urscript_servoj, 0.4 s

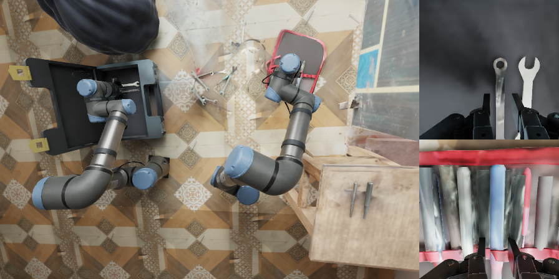R joints 71 -58 99 -133 -101 -193, 627 -409 20, -2 -20 -98, 12 97 -20, 25. L joints 101 -76 119 -134 -89 -92, 454 500 43, 0 0 -100, 98 20 0, 25. Camera 470 -143 1175, -21 9 -97, 10 -99 -12
servoj([1.2398, -1.0165, 1.7250, -2.3236, -1.7707, -3.3617]) # right
rq_move(182) # right
servoj([1.7555, -1.3190, 2.0846, -2.3315, -1.5599, -1.5972]) # left
rq_move(183) # left

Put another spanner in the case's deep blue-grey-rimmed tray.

servoj([1.2461, -1.0529, 1.7080, -2.2692, -1.7703, -3.3552]) # right
rq_move(184) # left
